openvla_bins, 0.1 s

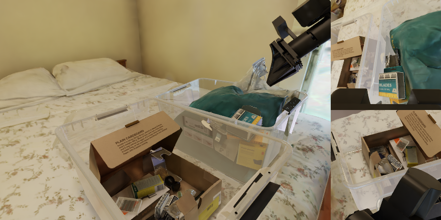R 327 -86 574, -68 54 51, 65 12 75, 18. Camera 462, -3 -91 -42

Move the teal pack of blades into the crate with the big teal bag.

128 128 128 128 128 128 64
